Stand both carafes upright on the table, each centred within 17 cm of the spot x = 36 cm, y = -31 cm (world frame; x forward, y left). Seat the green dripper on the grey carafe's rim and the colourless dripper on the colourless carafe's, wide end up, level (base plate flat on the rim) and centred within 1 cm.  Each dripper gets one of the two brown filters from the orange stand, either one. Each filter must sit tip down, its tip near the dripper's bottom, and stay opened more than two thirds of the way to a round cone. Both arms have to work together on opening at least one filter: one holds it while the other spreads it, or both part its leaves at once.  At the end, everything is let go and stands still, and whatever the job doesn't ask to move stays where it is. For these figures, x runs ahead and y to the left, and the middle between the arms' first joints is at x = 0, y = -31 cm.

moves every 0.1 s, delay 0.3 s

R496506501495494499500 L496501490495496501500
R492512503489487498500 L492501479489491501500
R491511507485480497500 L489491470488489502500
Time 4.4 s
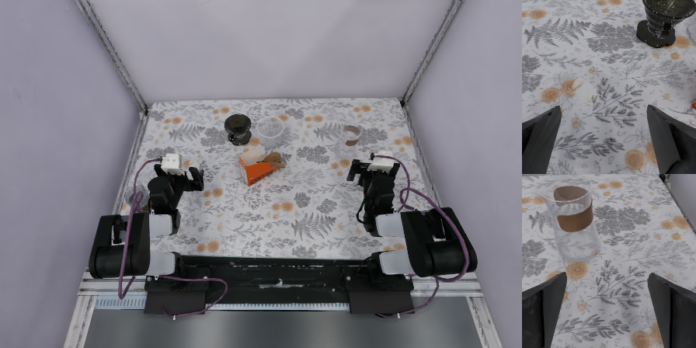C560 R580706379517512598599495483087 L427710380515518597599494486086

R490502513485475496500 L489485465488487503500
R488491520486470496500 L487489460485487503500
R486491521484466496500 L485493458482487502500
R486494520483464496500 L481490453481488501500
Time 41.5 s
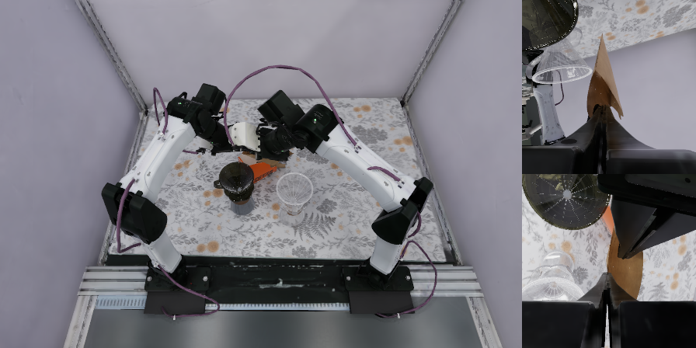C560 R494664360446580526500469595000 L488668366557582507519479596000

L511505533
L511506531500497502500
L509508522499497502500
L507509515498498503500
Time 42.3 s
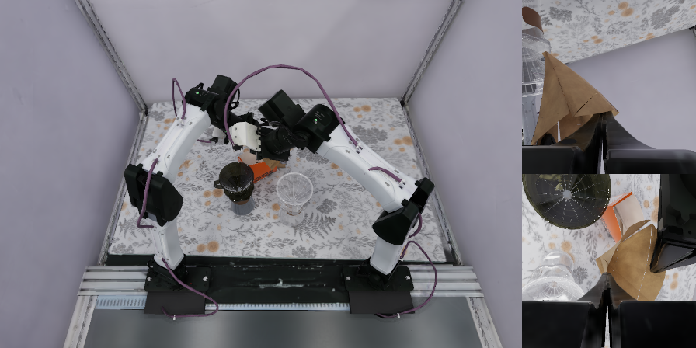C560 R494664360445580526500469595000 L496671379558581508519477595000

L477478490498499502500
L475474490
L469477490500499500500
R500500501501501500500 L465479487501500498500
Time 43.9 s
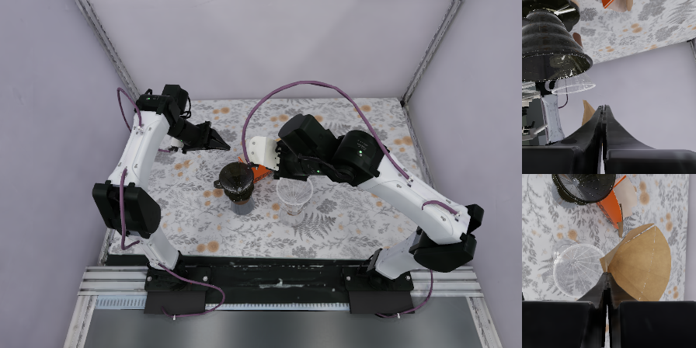C560 R504651343446572543514457589000 L466670371556583507518480596000

R503506494500505499500 L496499494
R501503499501504500500 L496499494
R499501502501504500500 L497498495
R499501503501503500500 L498498497
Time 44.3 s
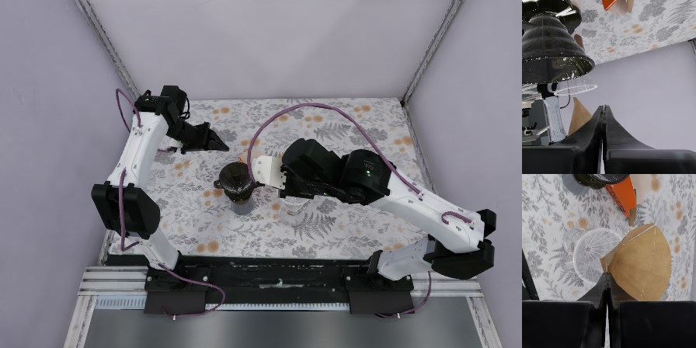C560 R509656334450574545515457589000 L465671370556583507519479596000

R498500503500503500500
R498500502
R498500502
R498500502
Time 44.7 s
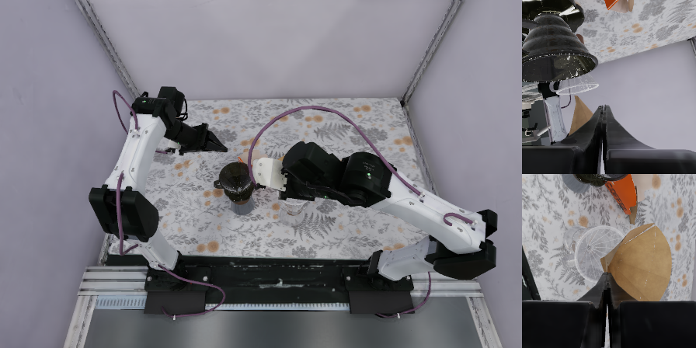C560 R509656334450574545516457589000 L464670369556583508519478596000

R497500502
R497501501
R497500501
R498500501
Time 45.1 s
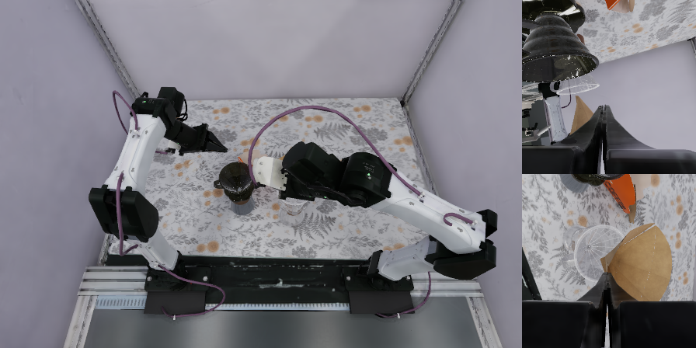C560 R510656334451574547518457588000 L464670369556582508519478596000

R499498500
R500498500
hold
hold
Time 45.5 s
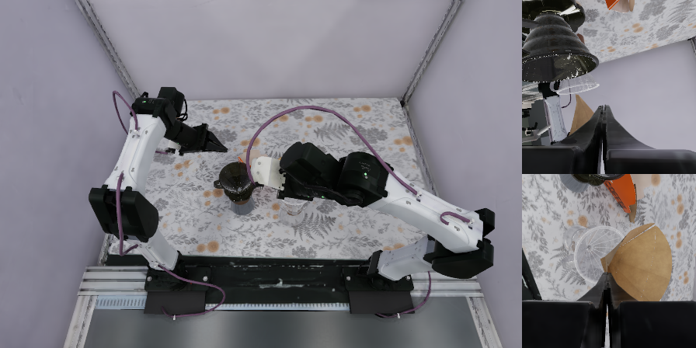C560 R509657334452574546518457588000 L464670369556582508519478596000

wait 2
R498506502503499503500
R495513504505499505500
R497526503506499506500
R500532501507498506500
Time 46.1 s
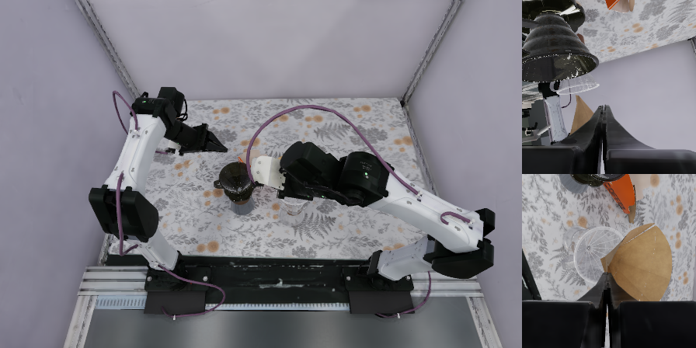C560 R509656334451574547519457588000 L464670369556582508519478596000

R501531501507498505500
R500528501505498504500
R499521502504498503500
R500520501503499501500
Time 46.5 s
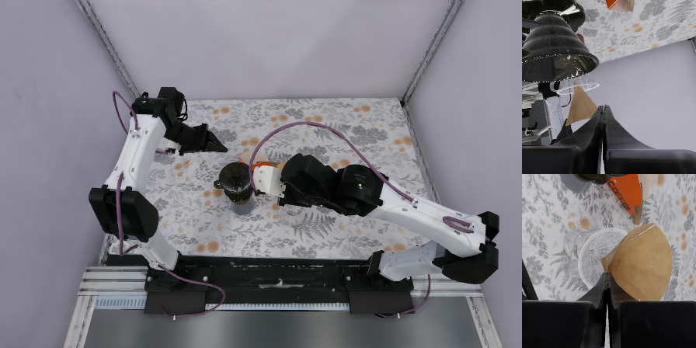C560 R509666334450572548519455587000 L464670369556582508519478596000

R501512501503499501500
R501505501503499501500
R502501500502499501514
R504501500502499499514
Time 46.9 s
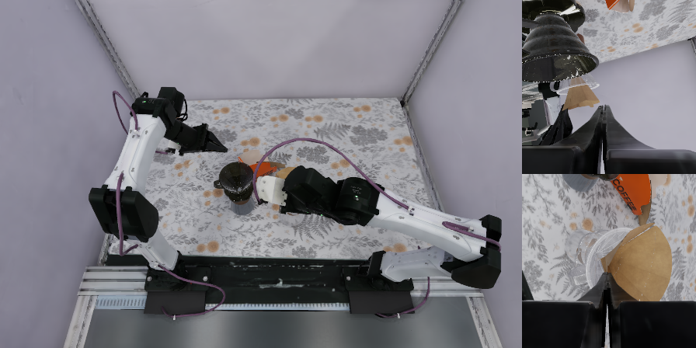C560 R510674334449571549520455587000 L464670369556582508519478596000

R504494496502499499513 L503502502503505500500
R503485492 L506503504507509501500
R500478491503499501500 L511505507512516502500
R497472494503500503500 L516506511515521503500
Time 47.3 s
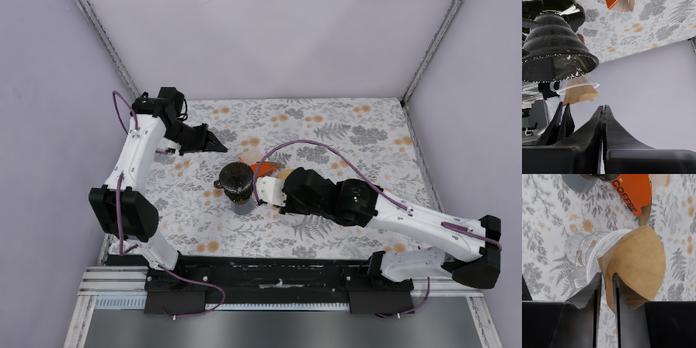C560 R509675334449570549520454587013 L464670369556582508519478596000

R494479498505502507500 L521507515519526504500
R492487500507503509500 L525505517523529505500
R489493500509503513500 L524503518525530505514
R487493500511504517500 L522504518526529506506
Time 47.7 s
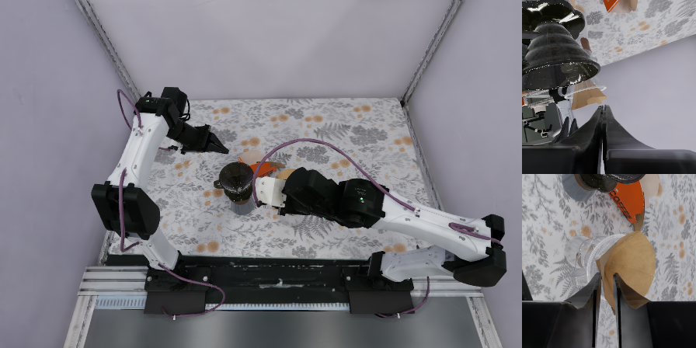C560 R507667332445567550520452585014 L466673370556583506530473592000

R486491501511506520500 L520505519526528507506
R483487503512507523500 L519507519525527508500
R481486504511509526500 L519507520525527508500
R481488504511510527500 L519508520525526508500
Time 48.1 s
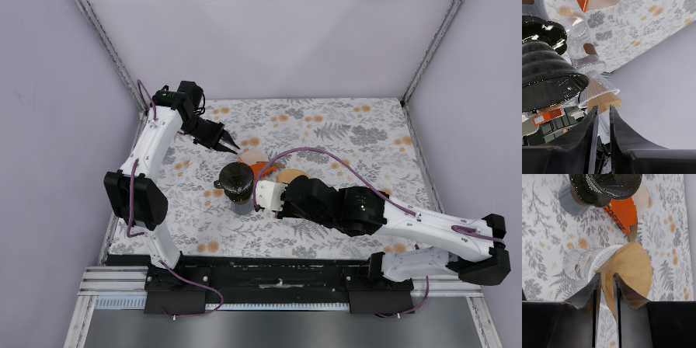C560 R504666331440558555524448582014 L473675373556583505553460575007

R482488503510512527494 L519509520525527508505
R483488502510512527494 L519509520526528509505
R486489502508512524488 L520510522527529509506
R488493503506511521494 L520511522527529509500
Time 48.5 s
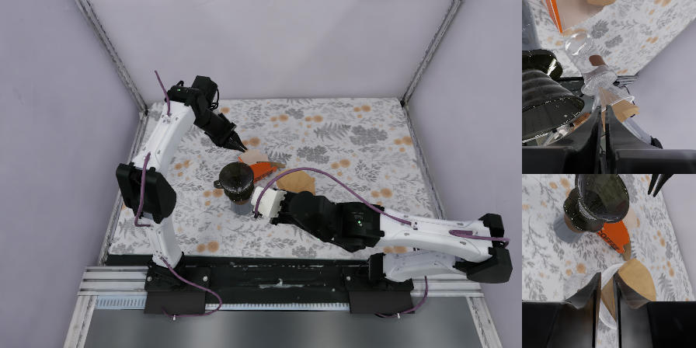C560 R498666330434540563538445575013 L479677376554584506571452551004

R491497503504509515500 L521513522527530509505
R493504502502507510500 L521513522527530510500
R497507501501505505500 L521514522528530510500
R500506500501503503500 L521514522528530510500
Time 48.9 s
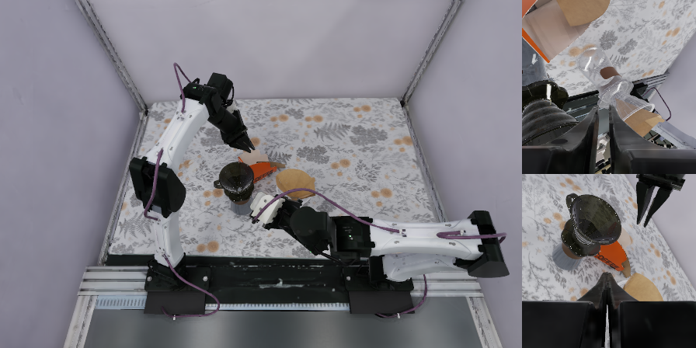C560 R493664330433522571554449567000 L484681379550586507584449521009

R501506501 L521514522528531510500
R502508501 L521513523528531509500
R502509500 L522514523528531509507
R502510500 L522515521528531509507
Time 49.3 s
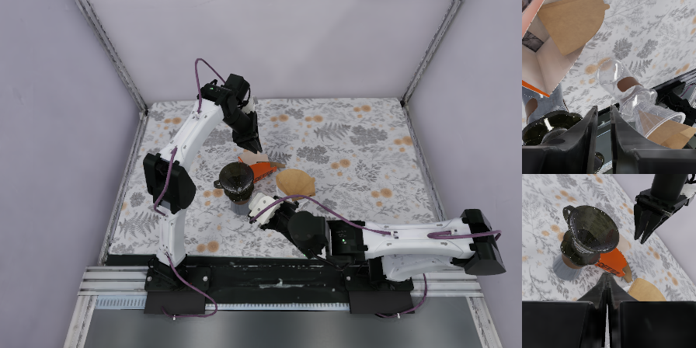C560 R492663330435516574560451564000 L490687381546588509588455488011

R502508500 L523515521528531509507
R501504500 L524515520528531510500
L523518518526531510500
L522522517525530511500
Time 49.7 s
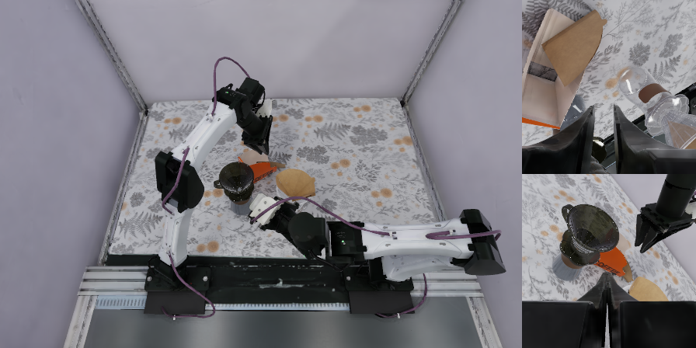C560 R492665330435516575560451563000 L495692384543589513583467455018

L521524515524530511500
L521524514524530511500
L522522514523530510500
L523520513523530510500
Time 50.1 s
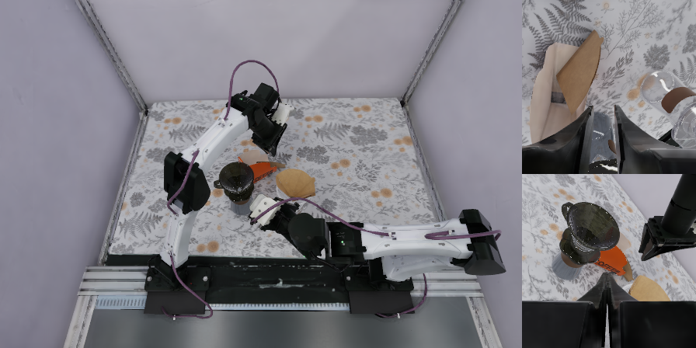C560 R492665330435516575561451563000 L501697385541590517567483428020

L523519513522529509500
L521519511521528509500
L520517510519526508500
L519516510518525508500
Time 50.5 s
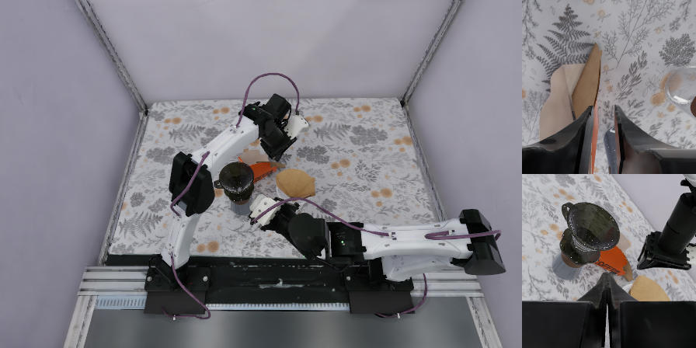C560 R492665330435516575561451563000 L505704385538590520544501410020

L517513510516522506500
L516512510515519506500
L513513510512514504500
L512514511511510503500
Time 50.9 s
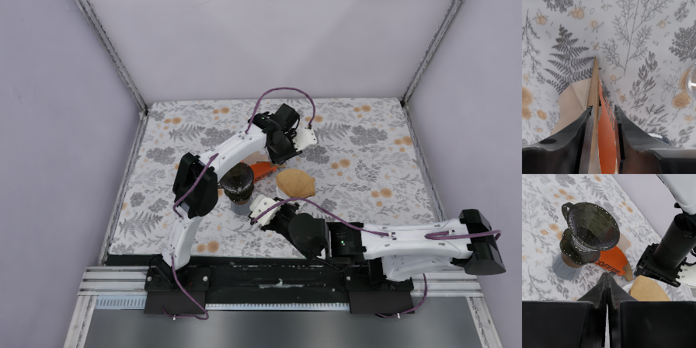C560 R492665330435516575561451563000 L509710385537591521520514403020

L511517511508506502500
L509519511506503502500
L510514510505502501500
L508509508505501500500
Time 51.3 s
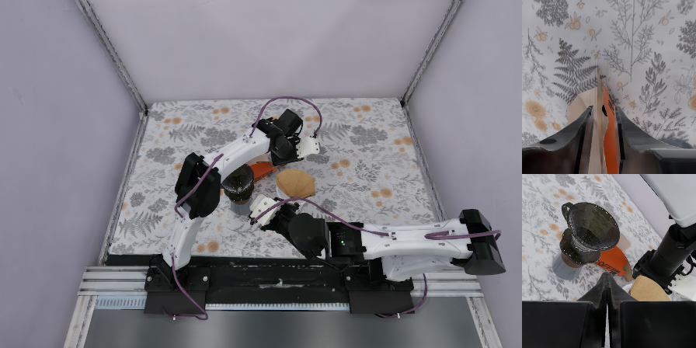C560 R492665330435516575561451563000 L510713386537591522507521402020

L507503507505501500500
L507500506506500500500
L508498506506500500500
L507498506506500500500
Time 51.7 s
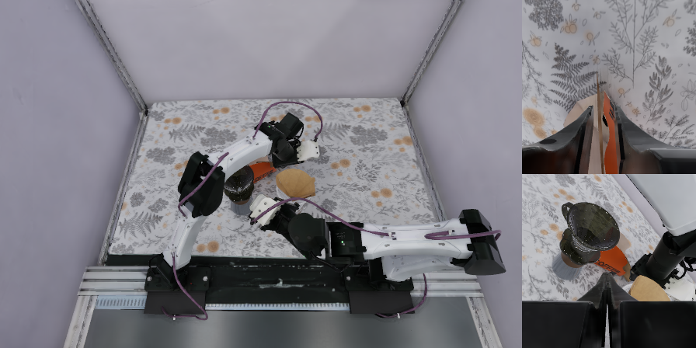C560 R492665330435516575561451563000 L511718387536591521504521402020

L507498505505500500500
L505499503503501500500
L503500502
hold
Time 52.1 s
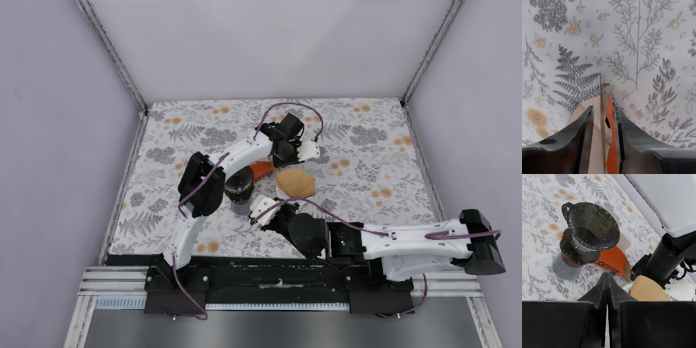C560 R492665330435516575561451563000 L512718388536590524504524403020

hold
hold
hold
hold
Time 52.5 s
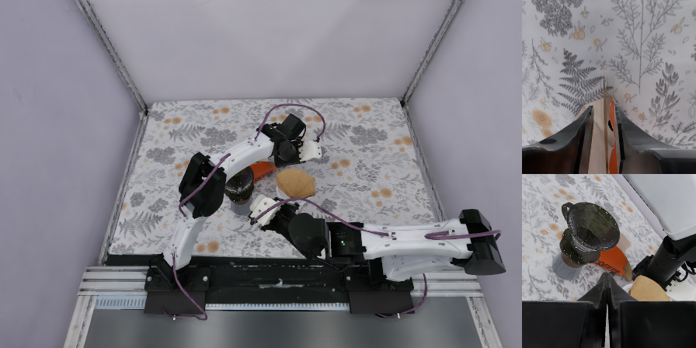C560 R492665330435516575561451563000 L513718388536590525503526404020

L500497500
L500497500
L503504504501500499500
L506510507502500499500
L507517508
L507521509502501500500
L506519507
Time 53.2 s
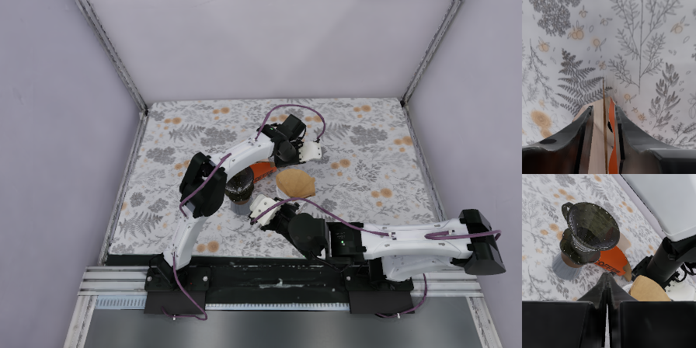C560 R492665330435516575561451563000 L513718388536590525503526403020

L504515505
L503508504
L502503502
L500503501
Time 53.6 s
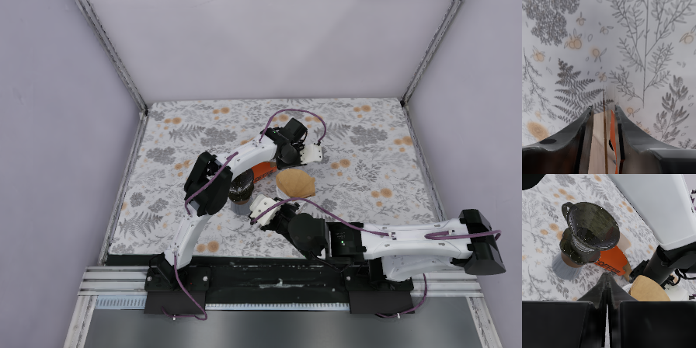C560 R492665330435516575561451563000 L514725390536590525502526404020

L499504500
L499504499500500501492
L499504499500500501492
L499504499500500501494
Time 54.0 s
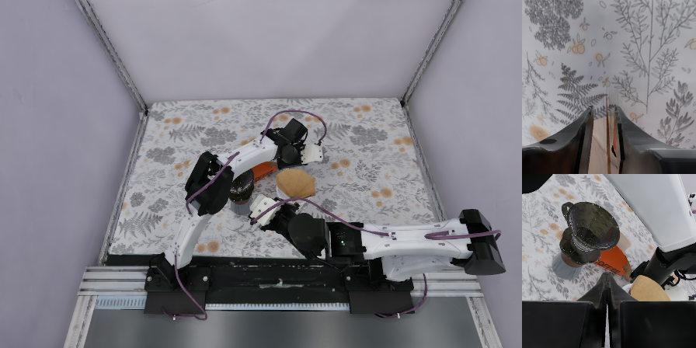C560 R492665330435516575561451563000 L515725391536589527502528404020

L499504498
L499504498
L499503498
L499501498499500501488
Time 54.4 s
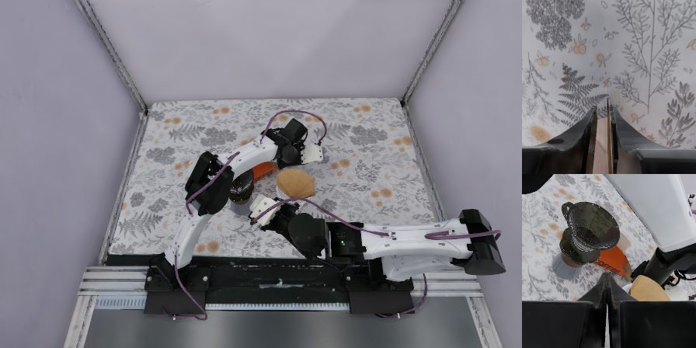C560 R492665330435516575561451563000 L515725391536589527502528404012

L499501498499500501488
L500493496498499502494
L502485493
L506475491498499502500
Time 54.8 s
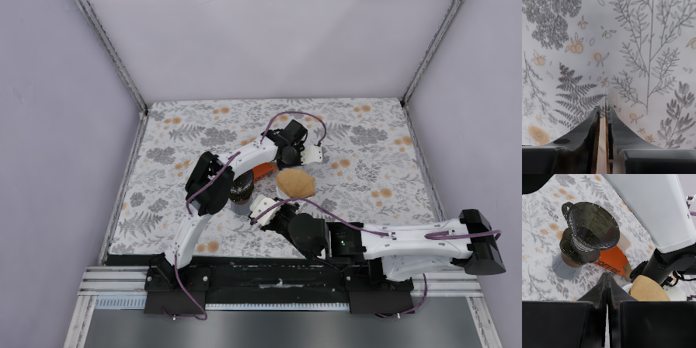C560 R492665330435516575560451563000 L515726391536589527502528404007

L509464492
L511458493
L509459492498498501500
L508462492497497500500
